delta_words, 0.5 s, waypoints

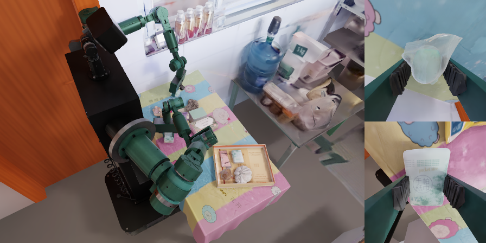R -80 1189 748, 1 100 6, 100 0 -1, 47. L -50 1198 1103, -18 98 7, -40 0 -92, 46. Camera 1230, 0 81 58, 100 0 0

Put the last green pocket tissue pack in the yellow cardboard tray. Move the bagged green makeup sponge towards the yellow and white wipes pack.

R right 80 up 105 near 23 tipaway 0 close 43 L right 2 up 82 away 2 tipaway 0 close 44
